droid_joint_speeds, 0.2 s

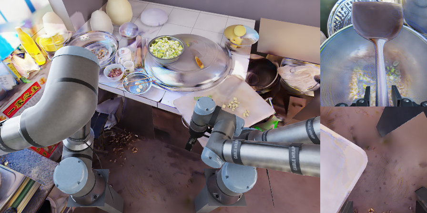R joints -30 -65 -157 -48 94 181, 205 -184 38, -6 3 -100, -85 53 7, 87. L joints 8 -71 -125 -45 107 -28, -8 763 294, -35 41 -84, 77 64 -1, 33. Camera -193 -28 940, 57 1 -82, 0 -100 -1

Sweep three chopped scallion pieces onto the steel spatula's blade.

[0.00, 0.00, 0.00, 0.00, 0.00, 0.00, 0.00, 0.01, -0.02, -0.02, 0.06, 0.00, 0.01, 1.00]
